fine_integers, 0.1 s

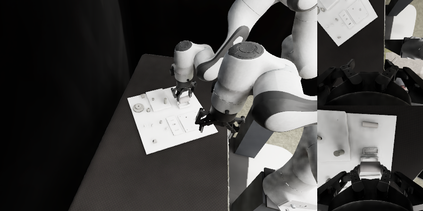R 484 -100 78, -8 -6 -99, -82 -57 10, 55. L 329 251 306, 0 -1 -100, -100 -1 0, 85. Camera 407 676 890, 18 -63 -75, -96 -27 0
48369,-10019,7769,27046,-14102,-738,5459,32885,25104,30553,22283,-22027,144,8493

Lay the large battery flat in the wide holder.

48440,-10155,7713,27040,-14116,-758,1501,32884,25104,30551,22282,-22027,144,8492
